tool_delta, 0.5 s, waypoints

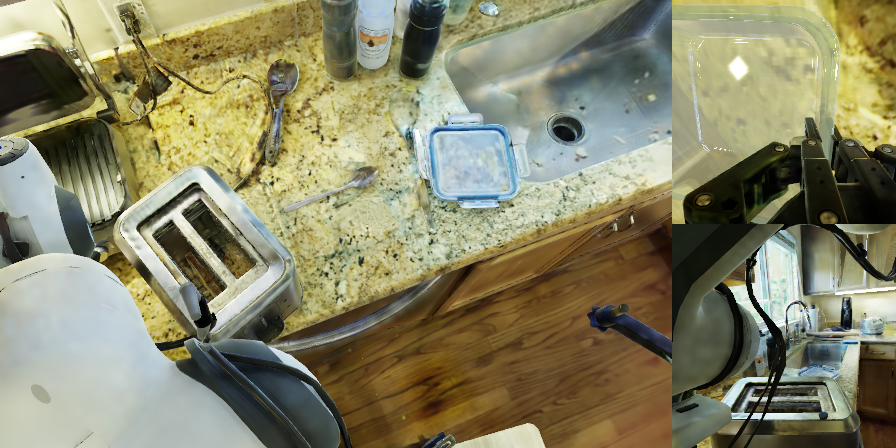R -422 804 186, -10 95 -30, 33 32 89, 9. Camera 883, 0 92 38, 100 0 0

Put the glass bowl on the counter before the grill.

R510508517500500499491
